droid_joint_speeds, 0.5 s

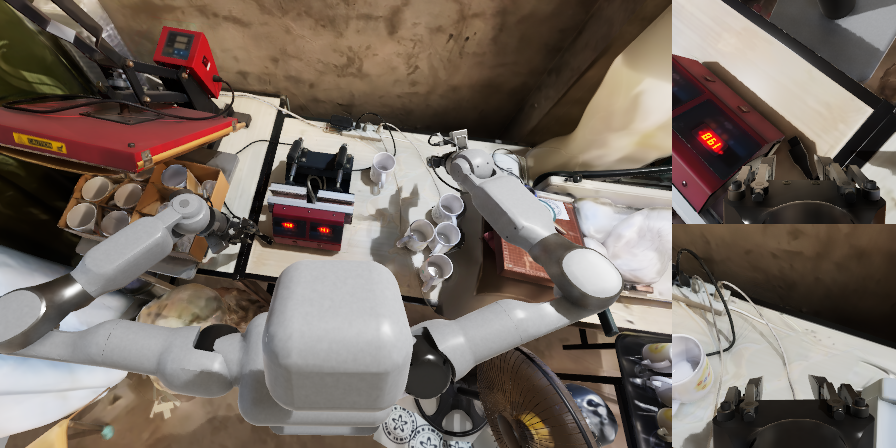R joints -118 -27 77 93 110 -39 17, 639 -370 173, 62 2 -79, 19 -97 12, 50. L joints -86 -15 123 -123 -4 -21 56, 359 228 119, 13 -31 -94, -48 81 -34, 43. Camera 11 -29 1108, 37 0 -93, 1 -100 1

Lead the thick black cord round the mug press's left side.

[0.00, 0.00, 0.00, 0.00, 0.00, 0.00, 0.00, 0.44, -0.05, 0.04, -0.01, -0.02, -0.03, 0.00, 0.08, 0.50]
